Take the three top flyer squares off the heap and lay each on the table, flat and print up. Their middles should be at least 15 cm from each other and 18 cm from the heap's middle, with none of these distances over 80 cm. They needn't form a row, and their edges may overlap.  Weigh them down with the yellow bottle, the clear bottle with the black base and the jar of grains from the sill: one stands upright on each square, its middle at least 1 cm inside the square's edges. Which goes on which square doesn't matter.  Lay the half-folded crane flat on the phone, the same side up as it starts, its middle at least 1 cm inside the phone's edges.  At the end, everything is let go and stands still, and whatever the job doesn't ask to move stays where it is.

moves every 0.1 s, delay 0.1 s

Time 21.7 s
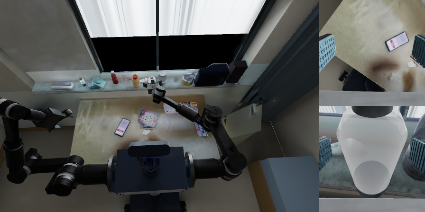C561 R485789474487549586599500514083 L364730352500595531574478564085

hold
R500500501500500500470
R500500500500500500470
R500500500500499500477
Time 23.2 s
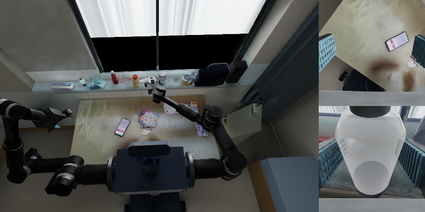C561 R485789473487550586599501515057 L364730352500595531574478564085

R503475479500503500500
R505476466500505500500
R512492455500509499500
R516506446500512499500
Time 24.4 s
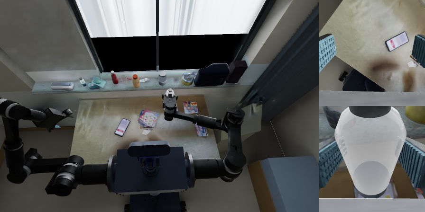C561 R526796445509549586599500489057 L364730352500595531574478564085

R561525498500505500500
R561525498500505500500
R559524498500504500500
R557523498499504500500
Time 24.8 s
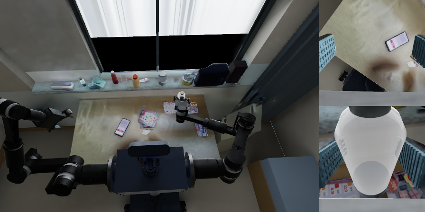C561 R551807446514549586599500483057 L364730352500595531574478564085

R550524498499504500500
R543525498500504500500
R529527498
R517530499
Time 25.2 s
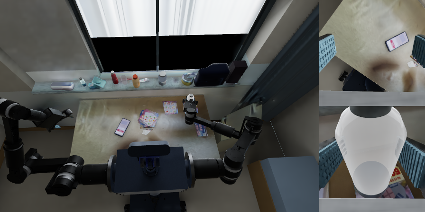C561 R570817446519550585598500478057 L364730352500595531574478564085

R509527499
R503524499
R499517500
R499511500
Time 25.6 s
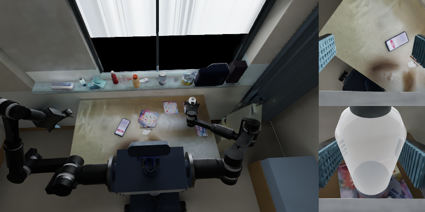C561 R574828446519550584598500478057 L364730352500595531574478564085

R500505500
hold
hold
hold
R500500500500500500529
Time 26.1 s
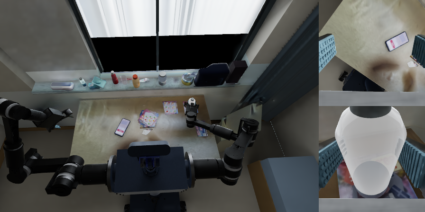C561 R574830445519550584598500478057 L364730352500595531574478564085

R500500500500500500529
R500500500500500500523
R500500500500500500507
hold
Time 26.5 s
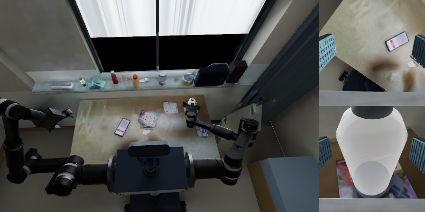C561 R574830445519550584598500478083 L364730352500595531574478564085

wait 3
R499487495499500500500
R498473491498500501500
R498457488497500501500
R497448485496500501500
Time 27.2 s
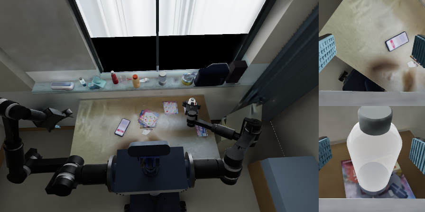C561 R573823442518552583598500479084 L364730352500595531574478564085

R488445489496499501500
R479447493497498501500
R461455502499495501500
R449465510501492500500
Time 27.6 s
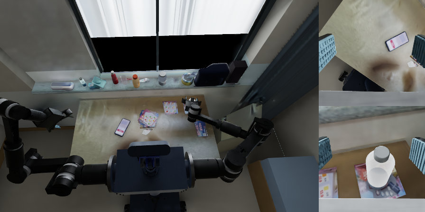C561 R566801438516557581598500481084 L364730352500595531574478564085

R443470512502490500500
R444471513502490500500
R445472515502491500500
R444472518502491500500
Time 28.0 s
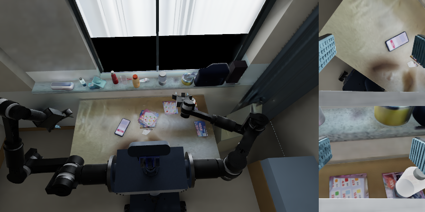C561 R543789442505555583600500494084 L364730352500595531574478564085

R449475525501491500500
R451477530501492500500
R460482532501495501500
R465485532500496501500
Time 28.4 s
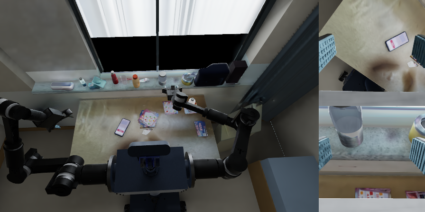C561 R522779453495554584600500506084 L364730352500595531574478564085

R472489528499496500500
R478492526500497500500
R484495521
R488496516500498500500
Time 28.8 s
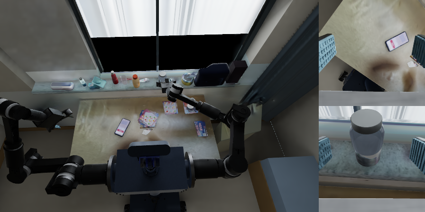C561 R513775464491554584599500510084 L364730352500595531574478564085

R493497508
R498499501
hold
hold
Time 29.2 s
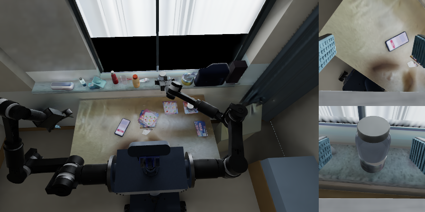C561 R509774467490554583599500512084 L364730352500595531574478564085

hold
R500506507
R500512514
R500518519
R499521522
R499522521
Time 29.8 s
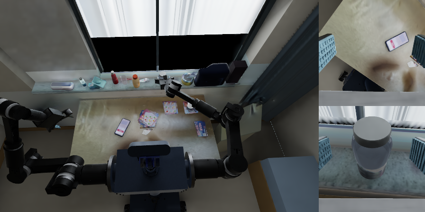C561 R509779474490554584599500512084 L364730352500595531574478564085

R498523520
R497521517
R497519514
R498515511
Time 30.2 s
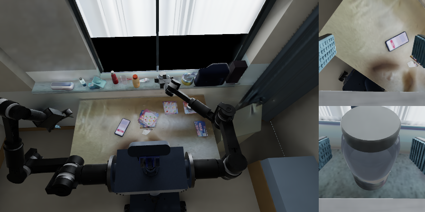C561 R508787483490554584599500512084 L364730352500595531574478564085

R498513510
R498510507
R498507505
R499504503
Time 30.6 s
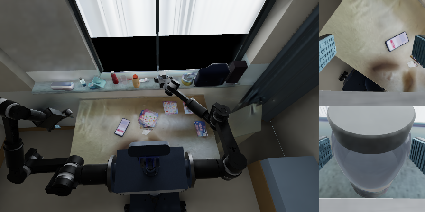C561 R508792486490554584599500512084 L364730352500595531574478564085

hold
hold
hold
hold
R500500500500500500481
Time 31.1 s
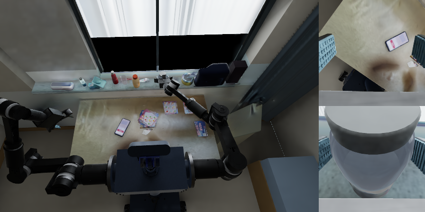C561 R508793487490554584599500512084 L364730352500595531574478564085

R500499500500500500481
R500500500500500500486
hold
hold
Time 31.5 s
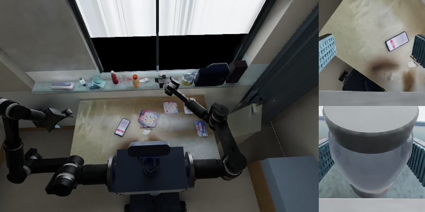C561 R507793487490554584599500512068 L364730352500595531574478564085

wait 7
R500488496
R500476492
R502474479
R504475466
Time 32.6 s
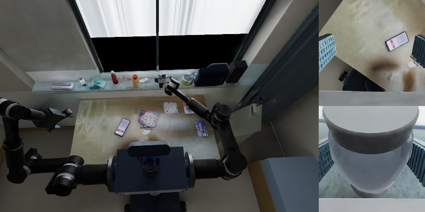C561 R507788483489554583599500513068 L364730352500595531574478564085

R506488452
R507501443
R510511441
R512517442
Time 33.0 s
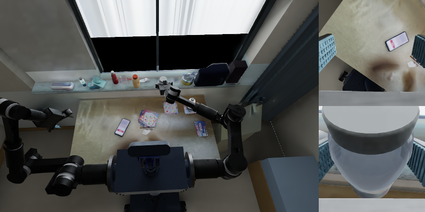C561 R509784462489554584599500513068 L364730352500595531574478564085

R518533457
R522547470
R523555482
R524557492
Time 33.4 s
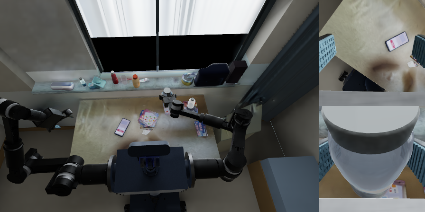C561 R517799446489553584599500512068 L364730352500595531574478564085

R520553495
R516548495
R510541497
R507536498
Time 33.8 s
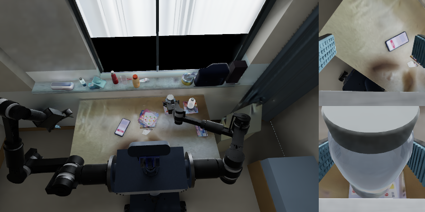C561 R525820444490554584599500512068 L364730352500595531574478564085

R503530498
R500524498
R499517499
R499511500
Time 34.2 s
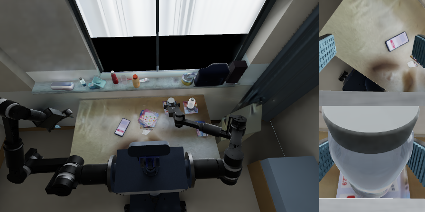C561 R526831444490554584599500512068 L364730352500595531574478564085

R499505500
hold
hold
hold
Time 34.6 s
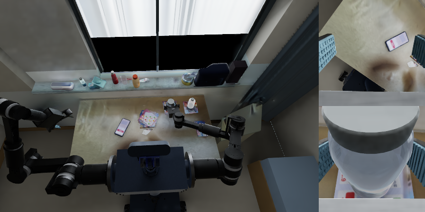C561 R526834443490554584599500512068 L364730352500595531574478564085

R500500500500500500517
R500500500500500500517
R500500500500500500515
R500500500500500500506
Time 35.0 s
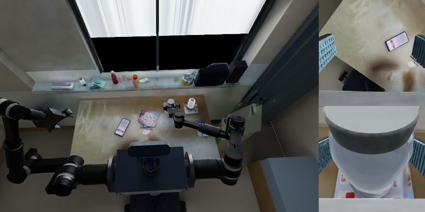C561 R526834444490554584599500512081 L364730352500595531574478564085

hold
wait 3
R500485495498500500500 L510509505500503501486
R501471491497500500500 L520519511499505501486
R502458488496500500500 L529528517499508502488
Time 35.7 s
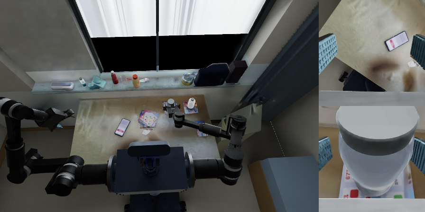C561 R525830442489556582599500513083 L367733354501595531576479562076

R503448484496500500500 L537535521499510502500
R506444484496502500500 L541538522498511502500
R509444486495503500500 L543540523498511503500
R512444487495505500500 L543541523498511503500
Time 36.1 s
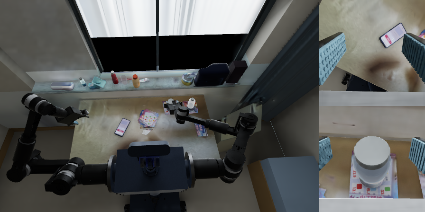C561 R527809435491561579599500511083 L382748363502596529584482551066

R516444488496507500500 L543541523498512503500
R516449490496507500500 L544541523499512503500
R515454491496507500500 L544541523499512503500
R512462492497506500500 L543541523498512503500
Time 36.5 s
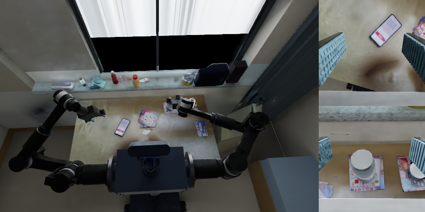C561 R534787430498567575600501502083 L400765374503596527592487536066

R509469494498504500500 L543540523498511503500
R507477496498503500500 L544541523498511502500
R505483497 L544540523499512502500
R503491498 L545541523499512503500
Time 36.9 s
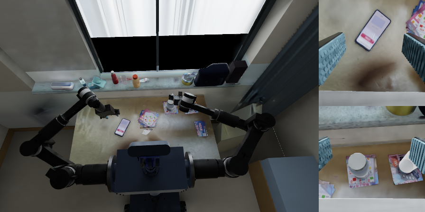C561 R538776428503569572600501496083 L418782386504597524597491521066

R502498500 L545541523498512503500
L544540522498512503500
L545541522498511503500
L544540522499511502500
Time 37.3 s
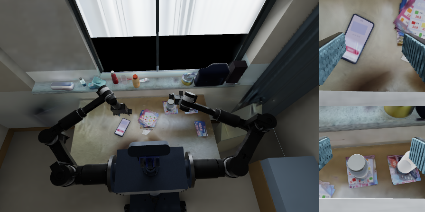C561 R538774428503569572600501495083 L436799397503598521600496503066

L545541522499512502500
L543542521498511503500
L542542520498510503500
L537540516499506501500
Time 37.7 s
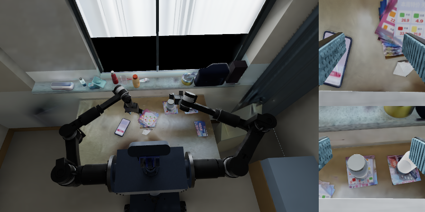C561 R538774428503569572600501496083 L453816408503598518599500487066

L531537514
L524532512
L521528508
L516522506
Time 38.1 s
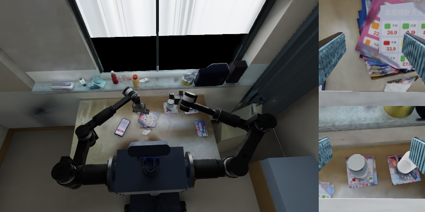C561 R538774428503569572600501496083 L465831415503598518599500484066

L512516504
L507509502
L502503500
hold
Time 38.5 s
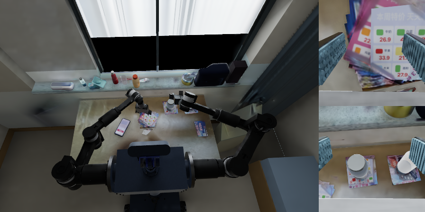C561 R538774428503569572600501496083 L468837416503598518599500484066

hold
L500504500500500500460
L501509499500500500460
L500512498500501500462
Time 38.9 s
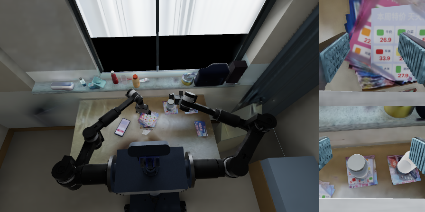C561 R538774428503569572600501496083 L468838416503598518599500484048

L500512498500501500482
L500512499
L500512499500500500505
L501512499
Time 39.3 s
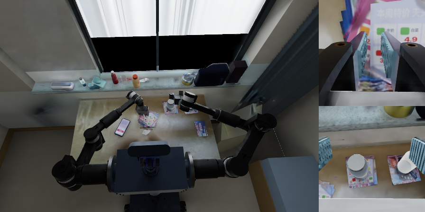C561 R538774428503569572600501496083 L468843416503598518599500483017

L500512499
L500511499
L500509500
L501507500
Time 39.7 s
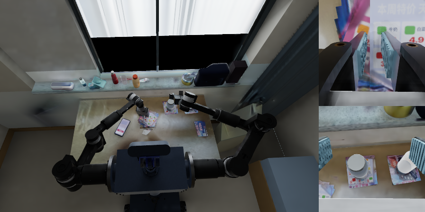C561 R538774428503569572600501496083 L468848416503598518599500483017

L500505500
L500502500
hold
hold
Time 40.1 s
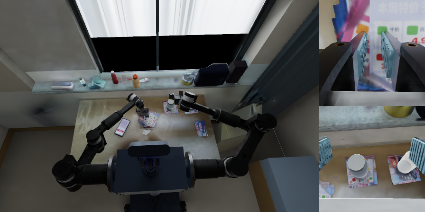C561 R538774428503569572600501496083 L468849416503598518599500483017

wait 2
L500500500500500500483
L500500500500500500483
L500500500500500500490
L500500500500500500492
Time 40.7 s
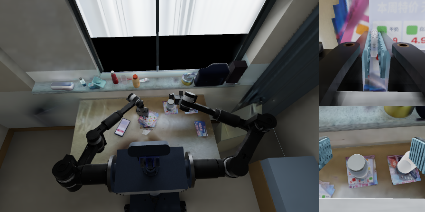C561 R538774428503569572600501496083 L469849416503598518599500483008

L500500500500500500492
L500500500500500500492
L493490508
L485479515500498500492
L475472525500495500492
L469470531500495500492
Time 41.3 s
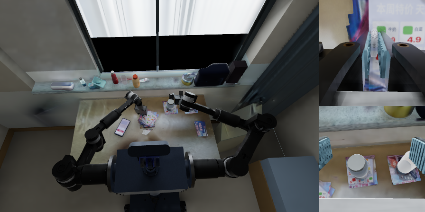C561 R538774428503569572600501496083 L466846418503598518599500484008

L462477535503494500492
L459486537506492499492
L455497536508492499492
L452505534508493500492
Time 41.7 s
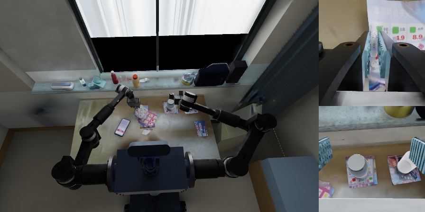C561 R538774428503569572600501496083 L448836434501597524600500494008

L450512526505494500492
L450516519503495500492
L454519511501497500492
L460519504499498500492
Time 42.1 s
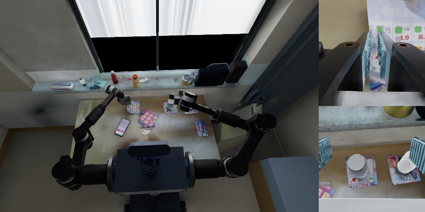C561 R538774428503569572600501496083 L427841443499595531600500502008

L468516501
L472515500499499500492
L480511500
L487507499499499499492
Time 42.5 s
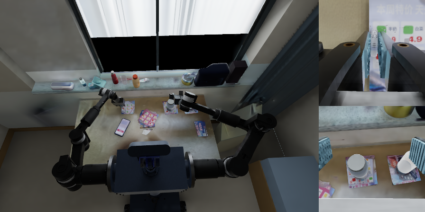C561 R538774428503569572600501496083 L414847443499596529600501503008

L493503500
L498501500
hold
hold
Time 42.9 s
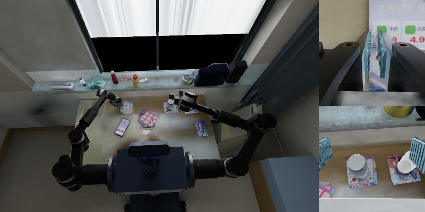C561 R538774428503569572600501496083 L411849443499596529600500504008

hold
L500499500500500500534
L500498500500500500534
L500499500500500500530
L500500500500500500512
hold
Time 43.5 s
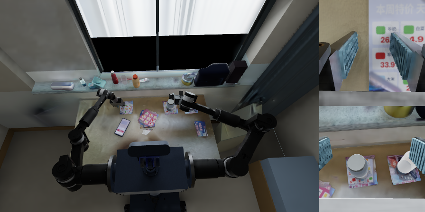C561 R538774428503569572600501496083 L412849443499596529600500503039

hold
hold
L504485496499495500534
L508471492498489499534
L514464484498483498526
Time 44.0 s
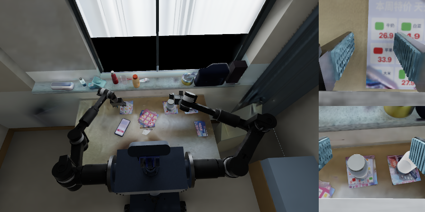C561 R538774428503569572600501496083 L413845441498596527600499510057

L521462476497479497509
L521474475497477497500
L523486474497476497500
L526495471496476497500
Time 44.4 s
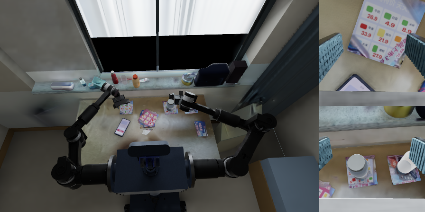C561 R538774428503569572600501496083 L421832432495597522590495543072

L529500468496476497500
L530502468497476497500
L531503467497476496500
L530504467496477496500
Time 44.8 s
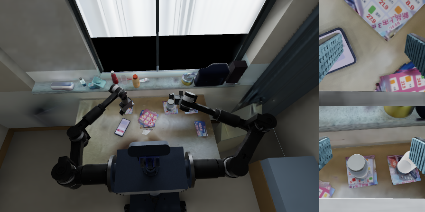C561 R538774428503569572600501496083 L434832420493599515566493574072

L530504466496476497500
L530504467497476497500
L531505467496476496500
L530506467496476496500
